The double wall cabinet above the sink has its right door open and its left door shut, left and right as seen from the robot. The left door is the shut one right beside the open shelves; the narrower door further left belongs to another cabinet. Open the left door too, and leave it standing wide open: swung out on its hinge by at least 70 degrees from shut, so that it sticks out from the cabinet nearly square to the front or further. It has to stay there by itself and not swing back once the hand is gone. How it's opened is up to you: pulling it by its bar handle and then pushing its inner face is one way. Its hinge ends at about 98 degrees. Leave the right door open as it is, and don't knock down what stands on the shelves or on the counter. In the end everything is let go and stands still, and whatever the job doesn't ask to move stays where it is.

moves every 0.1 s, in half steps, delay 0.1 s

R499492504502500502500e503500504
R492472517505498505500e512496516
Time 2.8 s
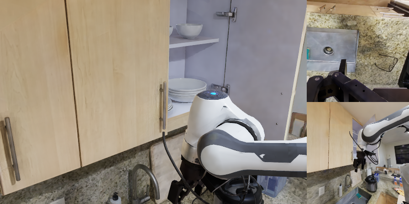C520 R523638417489599512426500433089e627568337

R483438539510496513500e525494535
R475400566517494520500e541490559
R473366593520494525500e552486583
R472346619522496529500e555484605
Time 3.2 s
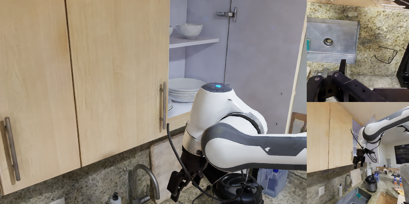C520 R521630423483597517428499431089e630568341

R478338646523498531500e554484624
R484344672525502531500e546484637
R493358695524506529500e535486645
R501380708524510527500e523488646
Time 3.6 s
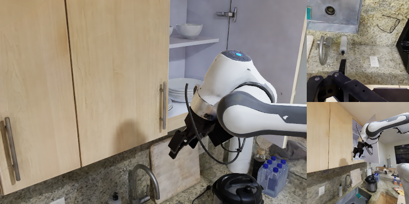C520 R520607444467590530429497430089e639567356

R510402715521512521500e512492642
R516426710521514517500e503496633
R518446695520514511500e493498620
R516462671517514508500e488500603
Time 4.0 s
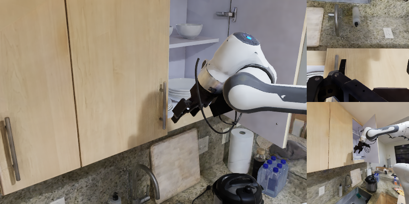C520 R524594475459581542426497433089e643566375

R512474640515512504500e485498581
R504480598510510503500e484498557
R499484561508506501500e487496534
R495486533504504501500
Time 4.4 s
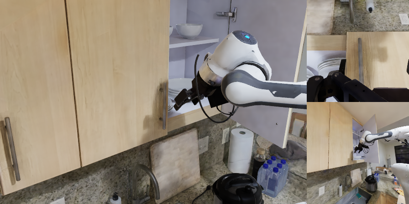C520 R527592494460578548422499437089e642567386

R493486521
R494488517
R496490515
R496492515
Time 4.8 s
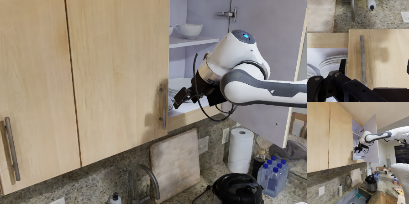C520 R526591496460577549422499438089e642567387

R496492513
R495496511
R497498507
R500498502
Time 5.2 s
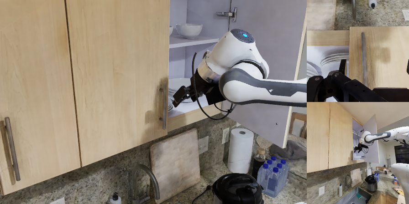C520 R526590497460577550422499438089e641567388

hold
hold
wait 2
R488506518500500500473
R475510540502500500473
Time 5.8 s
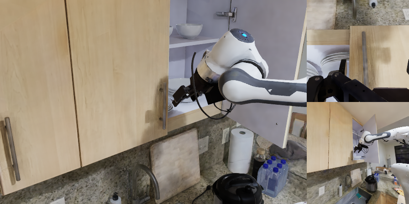C520 R526590498460577550421500438087e640566389

R455514569502500500460
R440518591502500498469
R433518598501498496475
R429516599501498496485
